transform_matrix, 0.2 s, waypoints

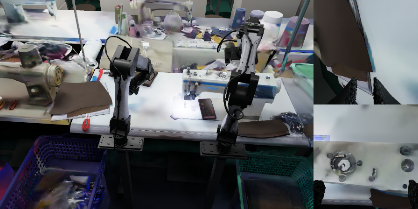R 272 -280 319, 47 2 -88, 3 -100 -1, 94. L 309 294 71, 5 73 -68, 0 -68 -73, 21. Camera -776 5 986, 74 6 -67, 9 -100 0
right matrix: 0.884 0.026 0.467 0.272 0.018 -1.000 0.021 -0.280 0.467 -0.010 -0.884 0.319; gripper: 0.094
left matrix: 0.999 -0.004 0.050 0.309 -0.039 -0.681 0.731 0.294 0.031 -0.732 -0.681 0.071; gripper: 0.021

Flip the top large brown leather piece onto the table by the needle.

left matrix: 1.000 -0.003 0.028 0.312 -0.024 -0.588 0.808 0.301 0.014 -0.809 -0.588 0.065; gripper: 0.020
